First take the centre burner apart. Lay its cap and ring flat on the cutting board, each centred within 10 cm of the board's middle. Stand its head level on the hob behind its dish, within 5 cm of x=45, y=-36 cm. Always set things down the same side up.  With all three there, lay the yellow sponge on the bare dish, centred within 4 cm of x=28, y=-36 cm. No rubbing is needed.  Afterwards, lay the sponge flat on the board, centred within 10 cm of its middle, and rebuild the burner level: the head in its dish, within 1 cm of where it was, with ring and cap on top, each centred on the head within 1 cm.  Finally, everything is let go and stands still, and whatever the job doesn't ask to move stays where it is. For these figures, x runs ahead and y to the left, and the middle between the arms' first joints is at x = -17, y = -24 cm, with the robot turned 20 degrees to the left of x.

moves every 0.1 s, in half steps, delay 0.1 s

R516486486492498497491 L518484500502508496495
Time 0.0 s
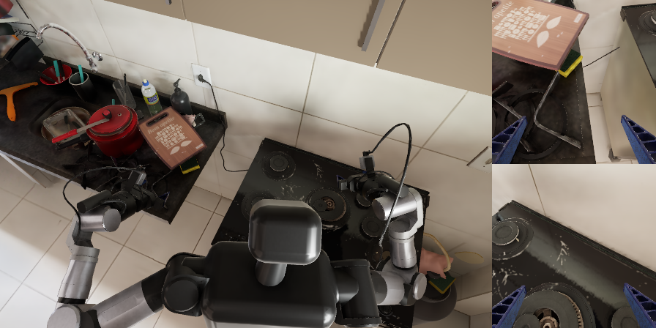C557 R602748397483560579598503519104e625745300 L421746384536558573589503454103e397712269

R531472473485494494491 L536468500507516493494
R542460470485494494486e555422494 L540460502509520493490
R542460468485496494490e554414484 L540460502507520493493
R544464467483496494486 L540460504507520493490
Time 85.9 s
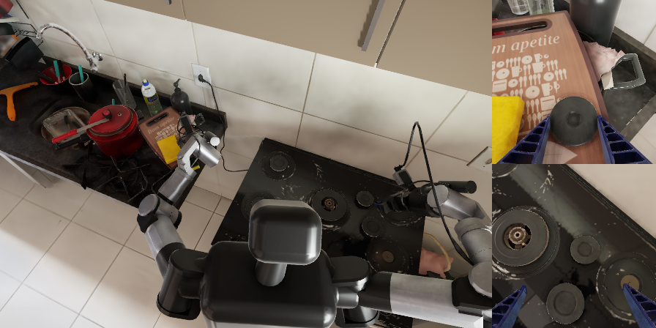C557 R631750372477581554592500539103e631670275 L440760456464556575589497545052e432730350

L500504498498500500489
L500504498
L500504498
L500504498
L500504498
L500504498
L500504498
L500504498
L500504498
L500480498
L500456498
L498434502
L495420506
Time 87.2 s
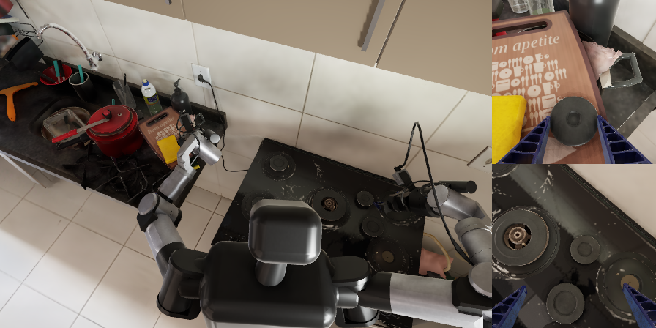C557 R631750372477581554592500539103e631670275 L441755455464558574589498545052e433728351

L498448504
L496474504
L496492502
L496492502
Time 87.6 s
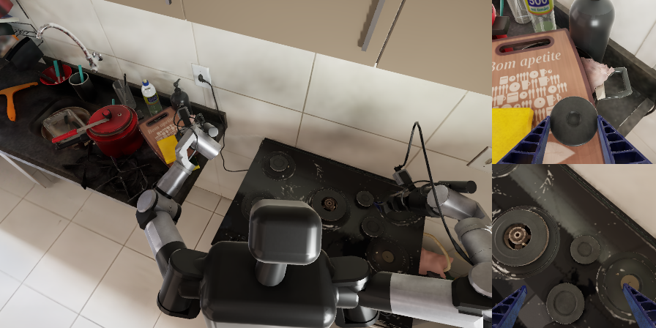C557 R631750372477581554592500539103e631670275 L440749456464557574589497545052e432725352

L496492502
L496492502
L498492502
L498494502
L500496500
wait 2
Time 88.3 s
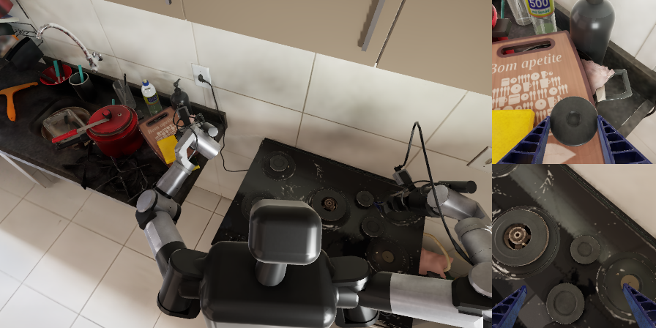C557 R631750372477581554592500539103e631670275 L440749456464556574589497545052e433725352

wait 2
L520502504500506500490e504500500
L577512515500524502490e515500508
L663524522498548502490e533500514
L740534512496568502490e550498522
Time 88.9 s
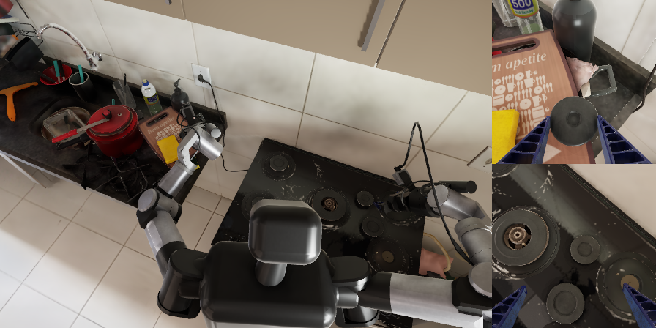C557 R631750372477581554592500539103e631670275 L456751458477557579596498530052e436725354

L791536490498582504490e562496525
L825542451500594504490e572492524
L700526458500558502490e543496513
L699528429500558502490e549492511
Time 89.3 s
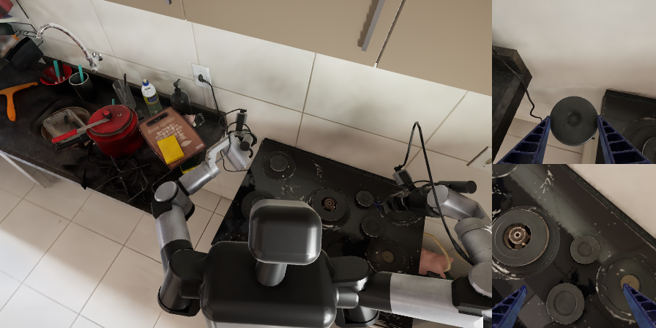C557 R631750372477581554592500539103e631670275 L511758452521558579597500475052e448724358

L765542378500582502490e567486515
L701532397500560500490e553492510
L661530387500554502490e547490507
L695544334500572502490e564484507
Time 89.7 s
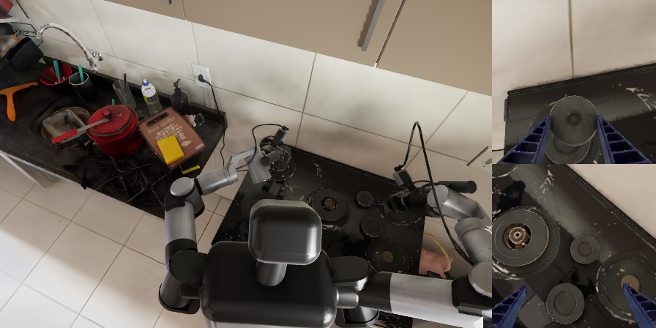C557 R631750372477581554592500539103e631670275 L551765432552559562577501436052e459722360

L717552287500584500490e578484505
L650552311500568502490e564484499
L604546342500552502490e553484498
L565536382500538500490e539488496
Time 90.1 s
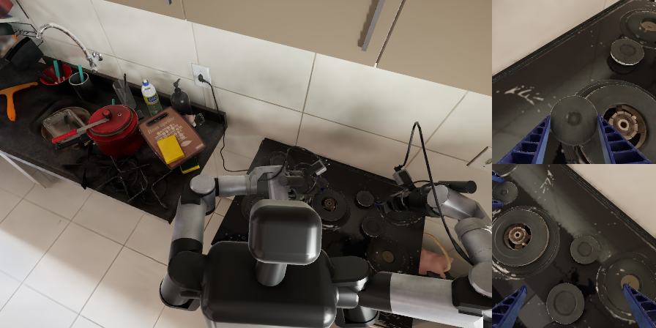C557 R631750372477581554592500539103e631670275 L587774392576559528535500406052e470719360

L536522428500524500490e522492498
L511510473500510500490e510498499
L505502492
hold
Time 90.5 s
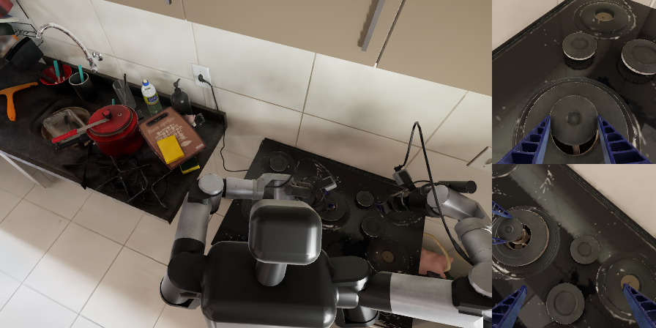C557 R631750372477581554592500539103e631670275 L591777383579558520525500403052e474718360

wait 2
L500522500
L500544500
L498544498
L498530498
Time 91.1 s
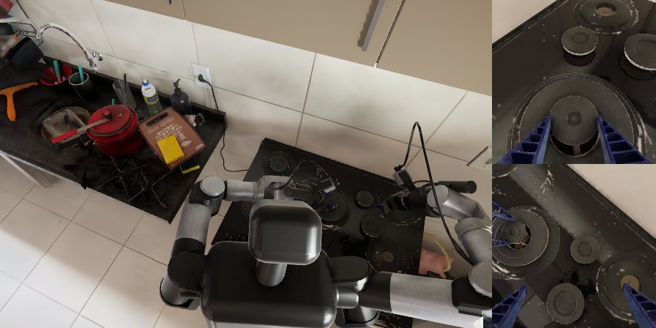C557 R631750372477581554592500539103e631670275 L591783384579559520525500403052e474721359

L502518498
L500516498
L500508500500500500515
L500504500500500500515
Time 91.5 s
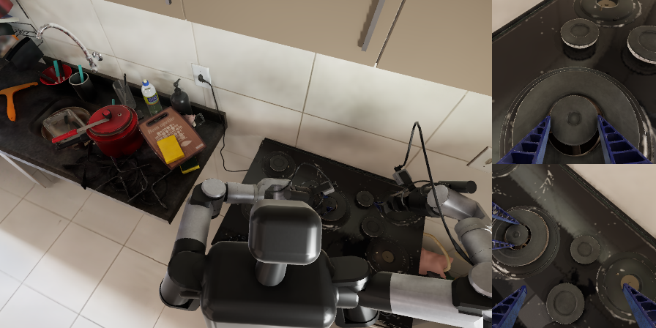C557 R631750372477581554592500539103e631670275 L591786384579558520525500403055e475723358

L502502498500500500511
hold
hold
hold
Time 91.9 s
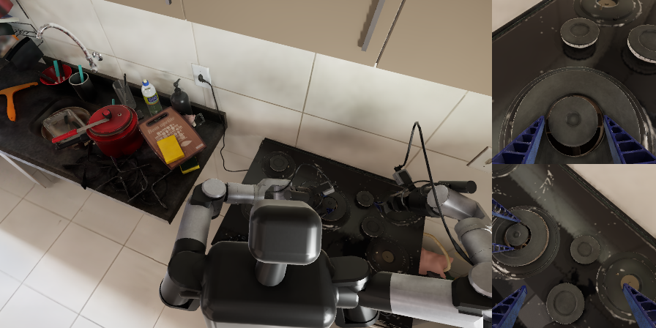C557 R631750372477581554592500539103e631670275 L591786383579558520525500403065e474722359

hold
L494478497500500500508
L488454497500500500508
L478438496502500500520
L471438491502500500516
L467438488500502500524
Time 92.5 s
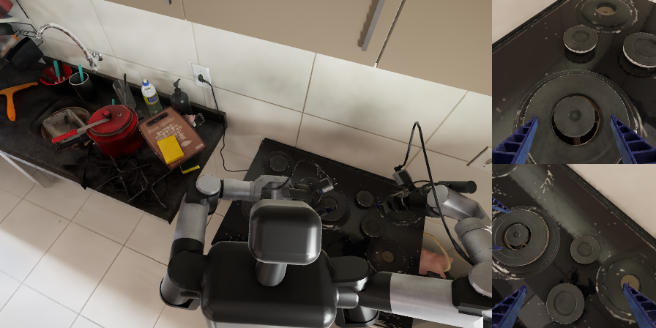C557 R631750372477581554592500539103e631670275 L587776383578559521526500403087e470717360

L469438489500502500517
L483462494502502500509
L496486496
hold
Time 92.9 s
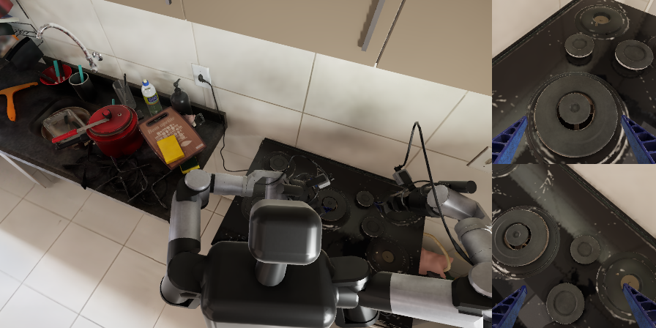C557 R631750372477581554592500539103e631670275 L583768381578559520525500403103e465713361

hold
hold
hold
hold
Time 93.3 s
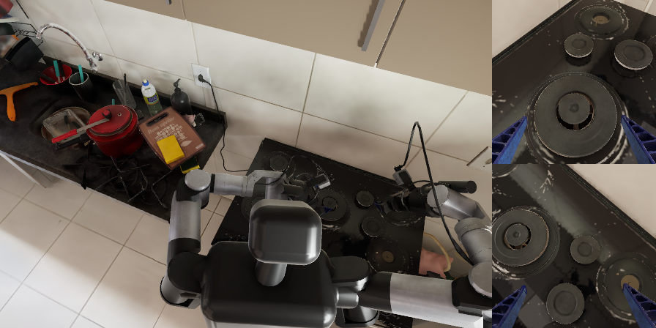C557 R631750372477581554592500539103e631670275 L583768381578559520525500403103e465712362

hold
hold
hold
hold
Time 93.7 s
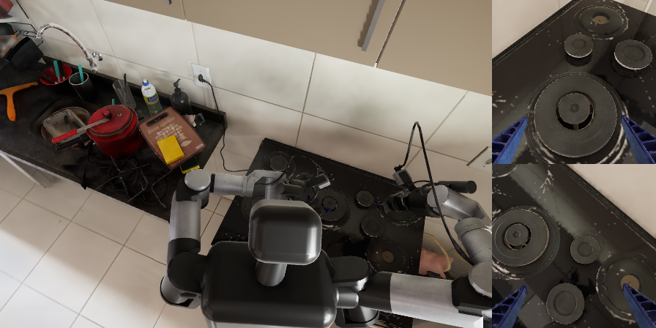C557 R631750372477581554592500539103e631670275 L583768381578559520525500403103e464712362

hold
hold
hold
hold
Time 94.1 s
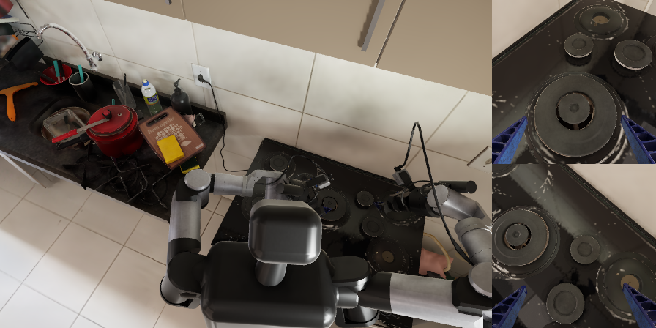C557 R631750372477581554592500539103e631670275 L583768381578559520525500403103e464712362

done
